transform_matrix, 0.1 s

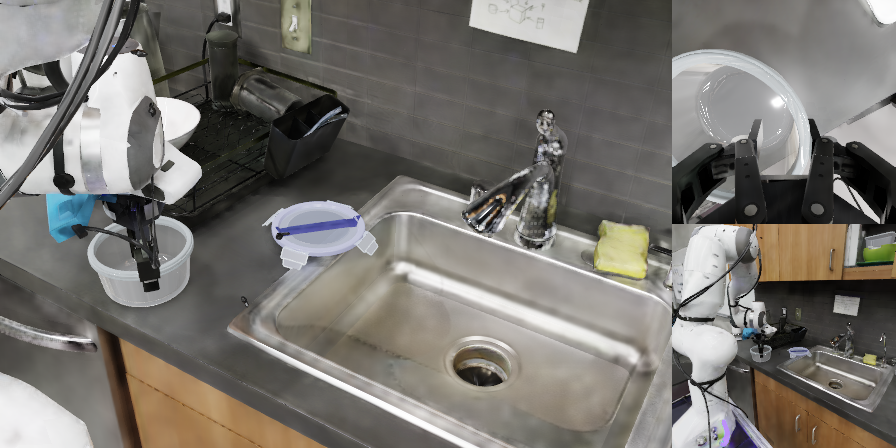R 420 294 178, 6 9 -99, -58 -81 -11, 43. Camera -92 -394 818, 67 48 -56, 59 -81 0
matrix: 0.813 -0.580 0.062 0.420 -0.583 -0.807 0.091 0.294 -0.003 -0.110 -0.994 0.178; gripper: 0.043

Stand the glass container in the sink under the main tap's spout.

matrix: 0.813 -0.579 0.062 0.420 -0.583 -0.808 0.091 0.294 -0.003 -0.110 -0.994 0.177; gripper: 0.003
